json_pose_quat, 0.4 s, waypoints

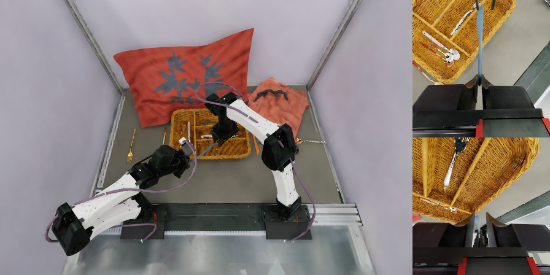R 289 -25 135, -1 -2 -100, -78 -63 2, 28. L 186 115 119, 51 -59 -62, -75 -66 0, 8. Camera -165 -2 963, 50 4 -86, 0 -100 -4
{"right": {"position": [0.289, -0.025, 0.135], "rotation": [0.010, 0.902, -0.433, 0.000], "gripper": 0.028}, "left": {"position": [0.186, 0.115, 0.119], "rotation": [0.183, 0.819, -0.371, 0.397], "gripper": 0.008}}

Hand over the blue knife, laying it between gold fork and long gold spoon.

{"right": {"position": [0.315, -0.194, 0.130], "rotation": [0.076, 0.826, -0.550, 0.099]}, "left": {"position": [0.235, 0.251, 0.112], "rotation": [0.073, 0.902, -0.170, 0.390], "gripper": 0.000}}
